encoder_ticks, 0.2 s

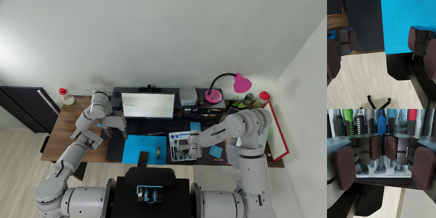R joints 36 101 112 110 113 -15 -101, 414 -195 30, 17 2 -99, 8 -100 0, 21. L joints -150 -89 129 -110 -66 142 -77, 439 271 207, 0 0 -100, -13 -99 0, 98. Camera -104 -39 1334, 57 1 -82, 3 -100 1
2456,3201,3321,3299,3338,1876,899,21,346,1033,3521,798,1296,3668,1169,98

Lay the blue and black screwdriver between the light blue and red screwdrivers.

2451,3196,3324,3293,3337,1870,894,21,346,1033,3521,798,1296,3668,1169,93
